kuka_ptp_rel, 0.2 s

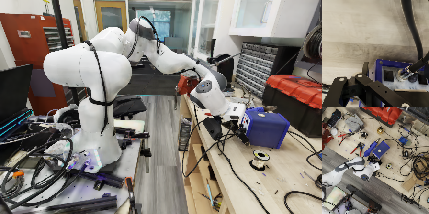R joints 85 73 -63 -124 140 147 -75, 613 113 17, 65 4 -76, -7 100 -1, 88. Camera 209 -479 465, 2 90 -44, 100 -1 3

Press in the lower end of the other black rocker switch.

PTP_REL {A1 -0.53, A2 0.04, A3 -0.07, A4 0.51, A5 -0.43, A6 -0.03, A7 0.16}
